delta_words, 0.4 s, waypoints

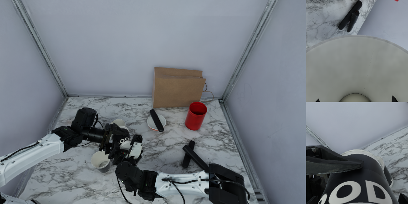R -112 633 345, -32 11 94, 78 59 20, 85. L -116 629 354, 92 40 0, 34 -79 51, 73. Camera 853, 2 73 68, 100 -2 0

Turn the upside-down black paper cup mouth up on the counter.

R right 36 up 8 near 76 cw 1 open 1 L close 1
